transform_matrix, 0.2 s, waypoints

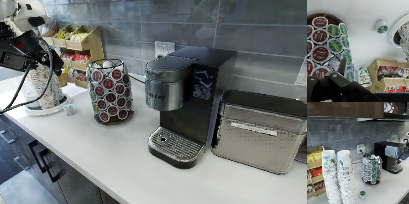R 395 37 305, 41 40 -82, -44 87 20, 88. Camera 175 -558 474, 70 53 -48, 59 -80 -2
matrix: -0.795 -0.445 0.413 0.395 -0.282 0.873 0.398 0.037 -0.537 0.200 -0.820 0.305; gripper: 0.088

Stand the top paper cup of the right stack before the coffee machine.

matrix: -0.694 -0.541 0.475 0.399 -0.281 0.810 0.514 0.072 -0.663 0.224 -0.714 0.314
